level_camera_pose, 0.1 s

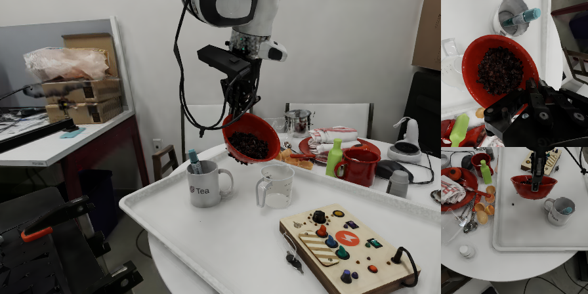R 24 192 659, -22 95 21, -62 -30 73, 4. Camera 396, -3 39 92, 100 7 0
R506548415478595521438470573004

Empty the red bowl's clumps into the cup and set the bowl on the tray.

R509542411466586537442450565000
